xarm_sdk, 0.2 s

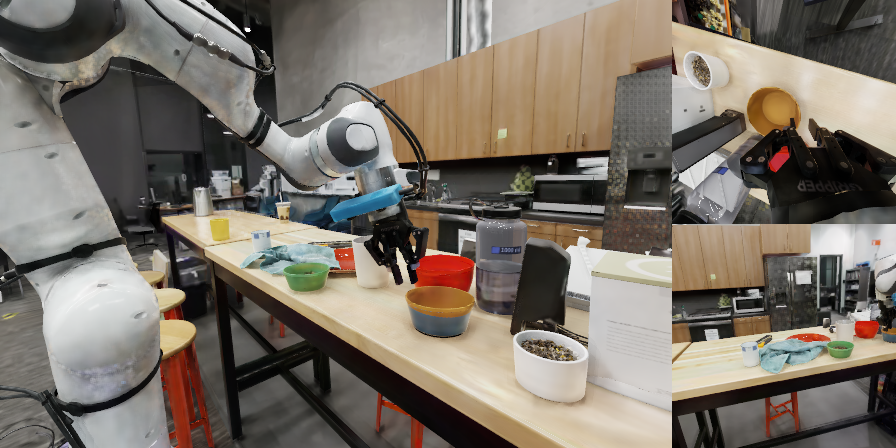R 405 -266 83, -3 -26 -96, 11 96 -26, 30. Camera -179 -478 294, 84 52 -16, 52 -85 -6
arm.set_servo_cartesian([404.8, -266.4, 83.3, -164.7, 0.1, 173.5])
arm.set_gripper_position(291)

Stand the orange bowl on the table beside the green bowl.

arm.set_servo_cartesian([403.6, -270.5, 66.3, -164.8, 0.0, 173.5])
arm.set_gripper_position(287)
